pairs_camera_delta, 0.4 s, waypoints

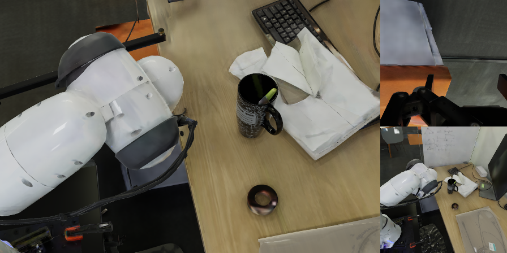R -223 -7 1406, -34 28 90, -89 22 -40, 86. Camera 1011, 0 -53 -84

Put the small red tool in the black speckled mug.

position x=+23 y=-91 z=+72 rotation rx=+23.0 ry=+3.6 rz=-1.1 grip=-1
